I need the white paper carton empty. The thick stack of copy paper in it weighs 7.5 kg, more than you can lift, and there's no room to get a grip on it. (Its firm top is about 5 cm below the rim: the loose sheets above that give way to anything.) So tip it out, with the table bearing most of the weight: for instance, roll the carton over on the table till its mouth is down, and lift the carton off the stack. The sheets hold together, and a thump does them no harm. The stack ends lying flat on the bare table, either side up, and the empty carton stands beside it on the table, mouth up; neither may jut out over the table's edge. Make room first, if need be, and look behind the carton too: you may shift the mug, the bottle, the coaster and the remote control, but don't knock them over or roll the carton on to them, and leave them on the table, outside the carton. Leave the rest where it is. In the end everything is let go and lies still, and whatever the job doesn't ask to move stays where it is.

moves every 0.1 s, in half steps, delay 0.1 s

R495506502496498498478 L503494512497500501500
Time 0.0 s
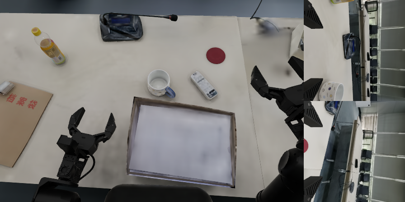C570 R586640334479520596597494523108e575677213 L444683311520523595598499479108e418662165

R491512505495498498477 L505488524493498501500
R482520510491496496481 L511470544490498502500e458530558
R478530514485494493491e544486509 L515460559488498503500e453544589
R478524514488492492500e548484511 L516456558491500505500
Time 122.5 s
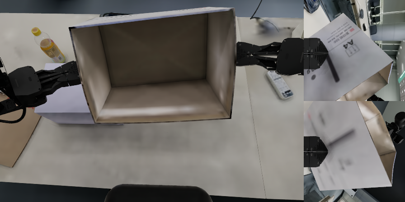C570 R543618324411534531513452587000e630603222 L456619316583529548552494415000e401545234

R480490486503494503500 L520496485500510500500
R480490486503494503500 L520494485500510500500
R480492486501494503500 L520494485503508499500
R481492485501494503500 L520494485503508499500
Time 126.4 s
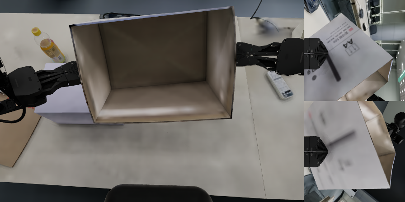C570 R542618324411534531513452587000e630603222 L456619316583529548551494414000e401545234

R481492485501494503500 L520494485500508500500
R481494485501494503500 L521494483502508501500
R481494485501494503500 L521494483503508499500
R481494485501492503500 L521494483501508498500
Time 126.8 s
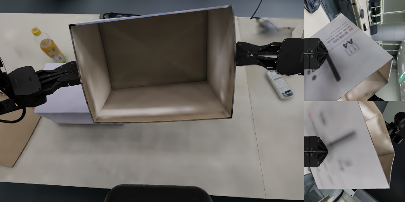C570 R543618325411533532513452587000e630603222 L456619316583529548552494415000e401545234

R481494485501492503500 L518496484500508500500
R480492486501494503500 L518496484500508500500
R479492488501494503500 L520496485500508500500
R480492486501494503500 L520496485500508500500
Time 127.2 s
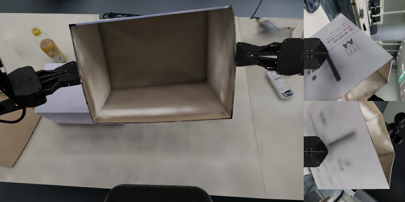C570 R543618324411534531512452587000e630603222 L456619316583529548552494415000e401545234

R480490486503494503500 L520494485503508499500
R480490486504494502500 L520494485503510499500
R481492485502494501500 L521496483500510500500
R481492485501494503500 L519496482500508500500
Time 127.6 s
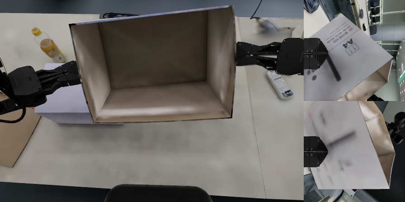C570 R542618325411534532513452587000e630603222 L456619316583529548552494415000e401545234

R480490486501492503500 L520494485502508501500
R480490486503492503500 L520494485502508501500
R480488486503494503500 L520496485502508501500
R480490486503494503500 L520494485501508498500
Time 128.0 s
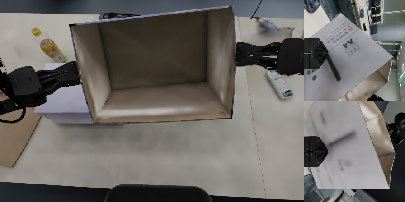C570 R543618324411534531512452587000e630603222 L456619316583529548552494415000e401545234

R481492485501494503500 L520496485501508498500
R481492485501494503500 L520496485500508500500
R480494486501494503500 L520496485500508500500
R480494486501494503500 L520494485502508501500
R480494486501494503500 L521494483503508499500
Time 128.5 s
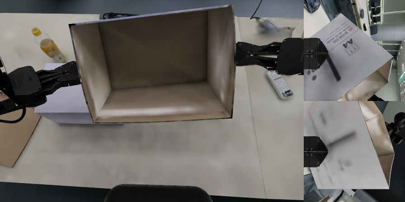C570 R542618324411533531513452587000e630603222 L456619316583529548552494415000e401545234

R490494484499494502500 L531494481499510497500
R497494483499492502500 L543496478498512495500
R520492485492494503500 L570496472493512490500
R538490484488496503500 L590496471489512486500
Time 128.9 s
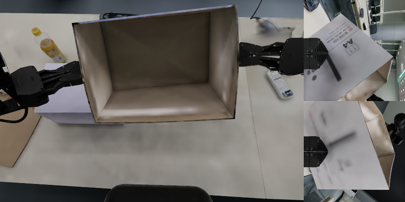C570 R545618324411534530512454588000e630602221 L459619316583528548552492415000e401545235

R523492488492496503500 L576496468493514490500
R525492489492498503500 L577494467492514490500e492506503
R537492486485498504500 L587494467486510487500e489508504
R542492490484498502500 L593490463487512485500
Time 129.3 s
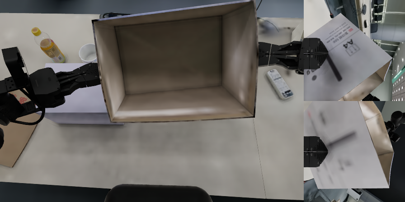C570 R556618323411537529514463592000e631600219 L470620315585525546551481416000e401546237

R541492492481500503500 L593492463484510486500
R544490489479502504500 L595498464478506486500
R537492490481500503500 L588496461482508487500
R530506492481502503500 L581510462482506487500e482526529
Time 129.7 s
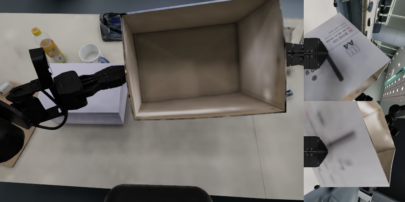C570 R569619323413542527519478596000e631598217 L484620313587523544550465421000e400548240

R529520493477504503500 L581526466478502486500e477538547
R518518490481502503500 L570520466482504487500
R510528492482502505500 L561528466483506488500
R509546489476502505500 L560540470482504487500
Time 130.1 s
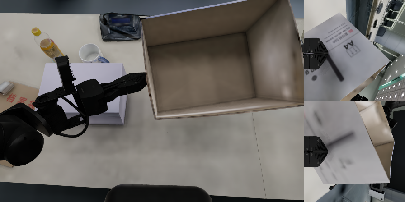C570 R579624324415546527526492596000e631598217 L494626312586523545550450430000e398554248

R505548489477500503500 L556542468482504487500
R498550490480500504500 L548542471483502490500e491562559
R493560490478502505500 L542550475483500490500e489570559
R489562491479502504500 L539546476484500491500
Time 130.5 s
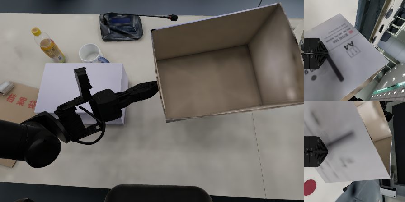C570 R585634323417550525533506594000e631599219 L501638310585524546550437440000e397564260

R482562492480502504500 L533548480485498495500
R478568490480504504500 L528550482484496497500
R474568488482502505500 L526546481486496498500e506552536
R470566489482500505500 L523546482486494502500e506550531
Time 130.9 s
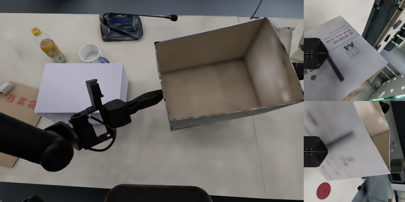C570 R587648324420554525540518590000e631601220 L503652309582530549554429454000e399576269

R469570490482502505500 L522544486487492505500
R470566489484502506500 L524538487489494504500
R470568489487498505500 L525540483492496507500
R469570490491496505500 L525544487495498511500e532536530
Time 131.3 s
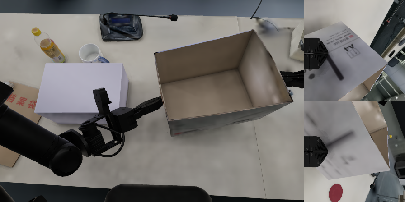C570 R587661323421557524545527585000e630604222 L503665308574542553563429468000e402584275

R469568490493496506500 L528538486496500509500e526536525
R473568488494496504500 L530536492499502508500
R474572490497494503500 L532540492501504512500
R472548489498492504500 L529516493504506506500
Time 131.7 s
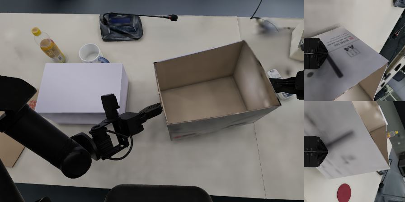C570 R587675324422558523547529584000e630609224 L503679308564554554574437476000e408591281

R474540490498494505500 L527510493502506501500
R476542494500496504500 L528518497504506502500
R475534491498496504500 L527508494503506499500
R476526489498494505500 L523504493502506495500e500524504
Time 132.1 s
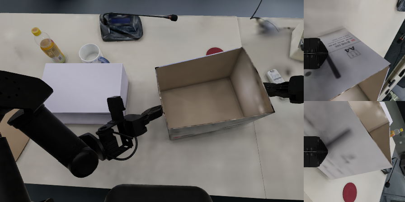C570 R587683324423559524547528584000e629612226 L503686308560559554578441477000e414594284

R474526490498494505500 L519514491502506496500e498530504
R472522489498494505500 L518514490501506498500
R470514489498494505500 L517506492501506498500
R477508492498494505500 L512500492
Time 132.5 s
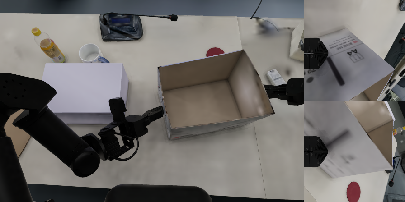C570 R588688324423560524548528583000e629614227 L504689308561558554577441477000e413598284

R484506493498496504500 L510498493501504498500
R492502494 L503498493
R497502497 L499498493
R501504498499498502500 L499498493
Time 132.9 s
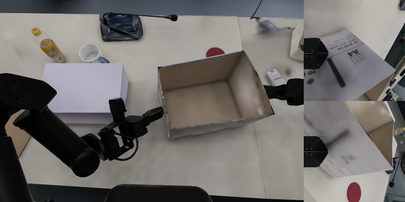C570 R588688323423559523547529583000e629615227 L503690307561558554577441476000e413599284

R505500502 L494496495
R512496503 L490492498
R514494504 L487492499
R511494505 L492492499
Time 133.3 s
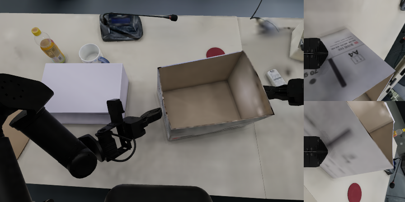C570 R589688323422559522546530583000e628615228 L502689306562558553576440475000e412598284

R505496504 L496496500
R500496504
R498498504
hold
